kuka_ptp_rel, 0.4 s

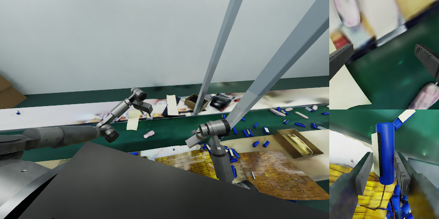R joints 129 -109 -115 -87 -19 115 -21, 480 -130 110, 35 -15 -92, 60 -72 35, 24. L joints -126 -87 118 -76 -15 96 -18, 640 322 68, 19 -4 -98, -16 -99 1, 73. Torso joints 621. Base. Head 14 46. Camera 142 17 716, 67 18 -72, 25 -97 0

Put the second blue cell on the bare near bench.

R: PTP_REL {A1 -9.62, A2 5.78, A3 3.50, A4 -23.85, A5 -5.88, A6 11.35, A7 6.05}
R: GRIP(0.0)
L: PTP_REL {A1 18.30, A2 4.97, A3 3.41, A4 -30.85, A5 -0.66, A6 4.73, A7 5.26}
L: GRIP(73.7)
